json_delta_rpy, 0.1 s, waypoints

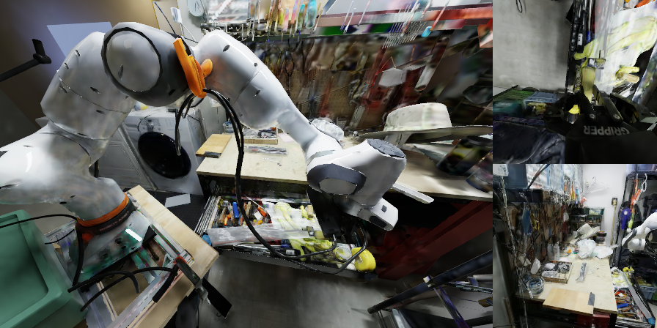R 398 -594 -49, 1 1 -100, 83 56 2, 27. Camera 30 -523 442, 64 49 -59, 59 -81 -2

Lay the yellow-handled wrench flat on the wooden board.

{"arm": {"position": {"x": 1.5, "y": 61.2, "z": 86.6}, "rotation": {"roll": -0.6, "pitch": 0.8, "yaw": 7.9}, "grip": 0.00}}
